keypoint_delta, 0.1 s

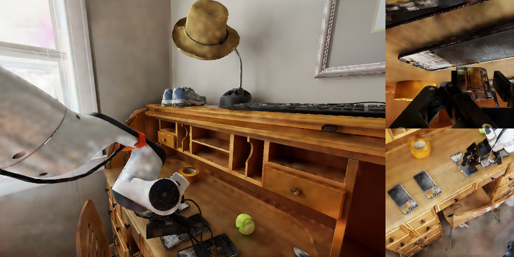R -113 425 587, -13 62 78, -99 0 -16, 46. Camera 638, 0 19 98, 100 0 0

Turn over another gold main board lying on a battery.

R496499501458503491537504502
